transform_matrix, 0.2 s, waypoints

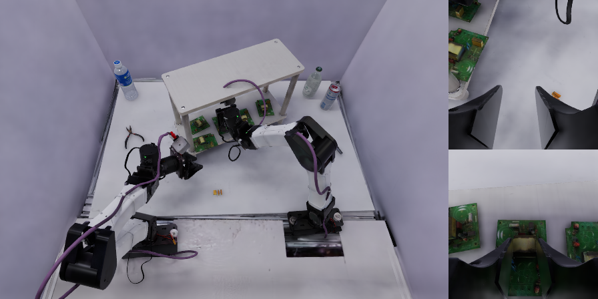R 441 -6 96, 89 24 -38, 27 -96 1, 28. L 220 114 137, 41 -87 -28, -86 -47 18, 39. Camera -204 70 941, 50 -7 -86, -10 -99 1
right matrix: 0.364 0.266 0.892 0.441 0.109 -0.964 0.243 -0.006 0.925 0.009 -0.380 0.096; gripper: 0.028
left matrix: 0.285 -0.864 0.414 0.220 -0.171 -0.471 -0.865 0.114 0.943 0.176 -0.282 0.137; gripper: 0.039

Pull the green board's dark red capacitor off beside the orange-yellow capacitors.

right matrix: 0.373 0.266 0.889 0.438 0.116 -0.964 0.240 -0.008 0.920 0.014 -0.391 0.108; gripper: 0.012
left matrix: 0.043 -0.984 0.170 0.236 -0.223 -0.175 -0.959 0.088 0.974 0.003 -0.227 0.087; gripper: 0.018
